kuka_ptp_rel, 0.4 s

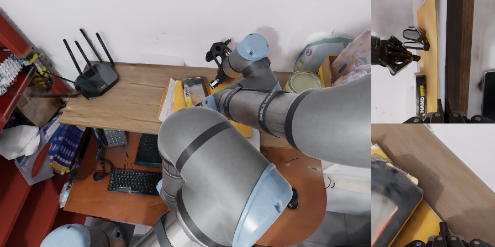R joints -54 -125 -103 -17 96 -13, 636 23 589, 27 32 -91, 77 -64 0, 0. L joints -134 -145 -137 74 140 71, 383 27 602, 94 14 -31, -31 1 -95, 4. Camera 74 -2 1322, 44 14 -88, 15 -98 -8

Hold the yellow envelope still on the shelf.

R: PTP_REL {A1 0.08, A2 -0.01, A3 -0.06, A4 0.09, A5 -0.03, A6 0.07}
L: PTP_REL {A1 -2.29, A2 -0.25, A3 -1.28, A4 0.16, A5 2.02, A6 -1.75}
L: GRIP(0.4)
